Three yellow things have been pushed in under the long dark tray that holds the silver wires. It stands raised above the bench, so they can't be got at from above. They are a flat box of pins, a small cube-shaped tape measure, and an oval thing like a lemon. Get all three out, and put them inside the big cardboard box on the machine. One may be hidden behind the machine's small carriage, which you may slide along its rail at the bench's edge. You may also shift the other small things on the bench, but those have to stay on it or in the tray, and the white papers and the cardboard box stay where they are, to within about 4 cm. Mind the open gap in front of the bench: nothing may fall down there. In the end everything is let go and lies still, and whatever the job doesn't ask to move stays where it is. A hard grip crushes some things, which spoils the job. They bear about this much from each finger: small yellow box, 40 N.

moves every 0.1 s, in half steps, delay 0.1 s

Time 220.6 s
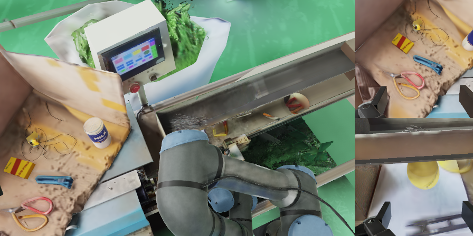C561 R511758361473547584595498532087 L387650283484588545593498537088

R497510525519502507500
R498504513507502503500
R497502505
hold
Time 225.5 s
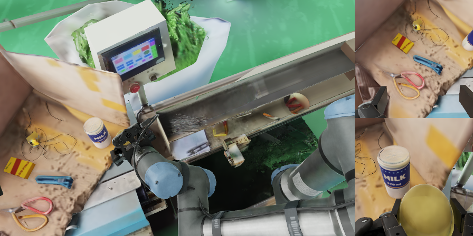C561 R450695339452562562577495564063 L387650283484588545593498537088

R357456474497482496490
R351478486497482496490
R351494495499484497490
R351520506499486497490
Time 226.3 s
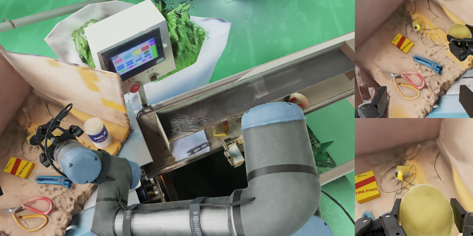C561 R397695337442565549562495579063 L387650283484588545593498537088

R400602528503490508490
R434606531503490508490
R455604529501490507490
R484588524502492505490
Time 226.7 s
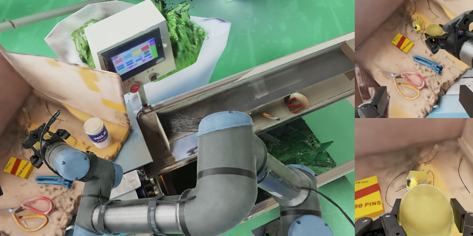C561 R381713342436562546557497582063 L387650283484588545593498537088

R496576518500494504490
R505554509
R504544506
R502520501
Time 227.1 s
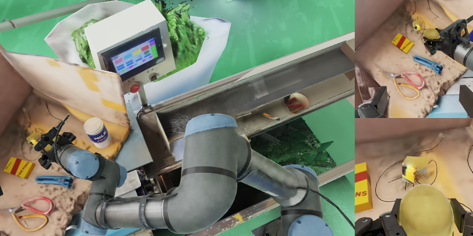C561 R379726345433560544554499584063 L387650283484588545593498537088

R500510500
R502506501
R502506501
R502506501
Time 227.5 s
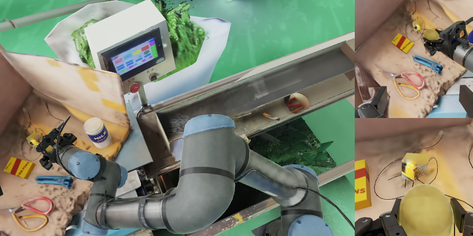C561 R379727345433560544554499584063 L387650283484588545593498537088

R502504501
R500504500
R500504500
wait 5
R502504501500500500525
R502502501500500500525
R500502500500500500525
R499500502500500500518
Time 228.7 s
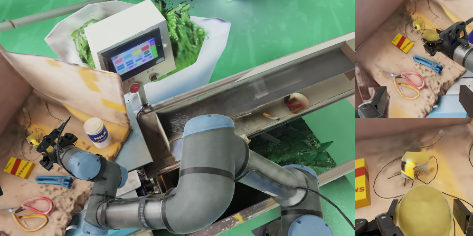C561 R380728345433560544554499584076 L387650283484588545593498537088

R500484500500500500506
R503468499
R511432492
R516408485
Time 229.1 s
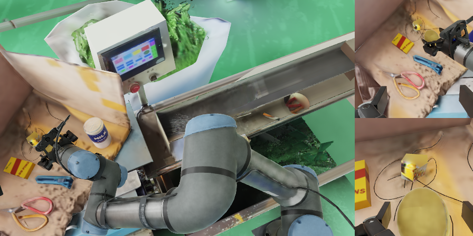C561 R380725345433560544554498584087 L387650283484588545593498537088

R529390476
R538390472
R544406468
R541424471
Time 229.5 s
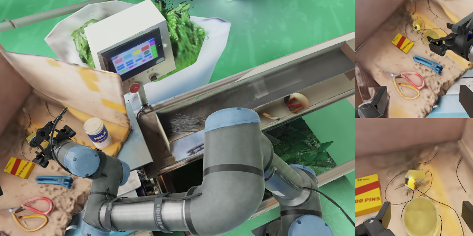C561 R386707341433560544554498584087 L387650283484588545593498537088

R533448478
R526460483
R513480491
R505488494
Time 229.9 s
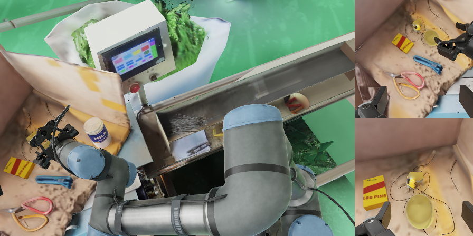C561 R391699337433560544554498584087 L387650283484588545593498537088

R501494498
R501494498
R500494500
R500494500
R500496500
hold
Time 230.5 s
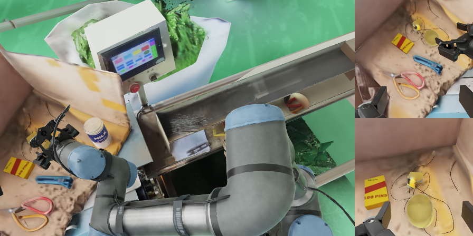C561 R392698337433560544554498584087 L387650283484588545593498537088

hold
hold
hold
hold
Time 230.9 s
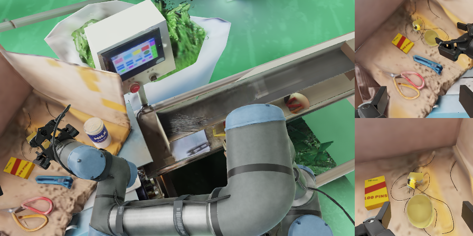C561 R392698337433560544554498584087 L387650283484588545593498537088

hold
hold
hold
hold
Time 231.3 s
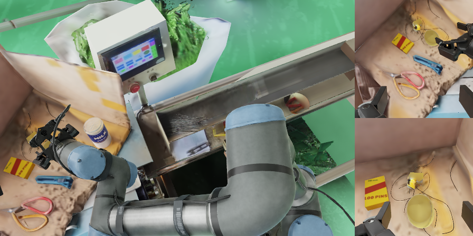C561 R392698337433560544554498584087 L387650283484588545593498537088

hold
hold
hold
hold
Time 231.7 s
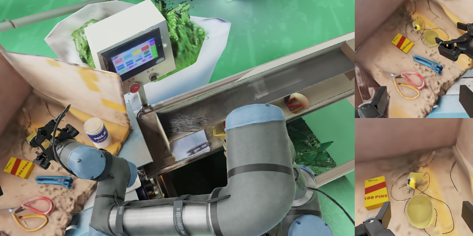C561 R392698337433560544554498584087 L387650283484588545593498537088

done
